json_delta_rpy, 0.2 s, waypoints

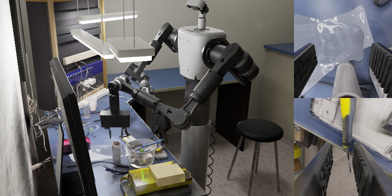R 316 230 47, -7 49 -87, 27 -83 -49, 21. L 575 201 115, -6 -16 -98, -94 34 0, 54. Camera 942 1680 875, -32 -88 -34, -94 34 0

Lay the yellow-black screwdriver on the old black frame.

{"right": {"position": {"x": -22.1, "y": -14.3, "z": 32.1}, "rotation": {"roll": 0.0, "pitch": -0.5, "yaw": 0.4}, "grip": 0.76}, "left": {"position": {"x": -0.2, "y": 0.1, "z": -0.3}, "rotation": {"roll": 0.0, "pitch": 0.0, "yaw": -0.1}, "grip": 0.66}}
